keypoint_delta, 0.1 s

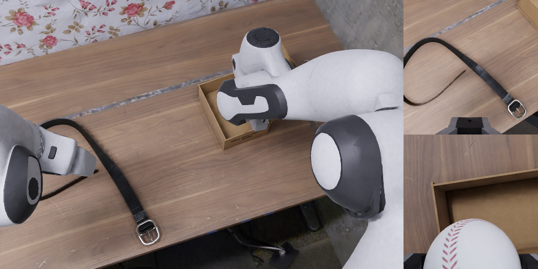R 126 911 545, -1 100 -1, -23 0 97, 73. L -298 721 300, 5 98 20, 98 0 -20, 0. Camera 1042, 0 89 45, 100 0 0

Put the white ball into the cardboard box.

R485499513500500511505501489
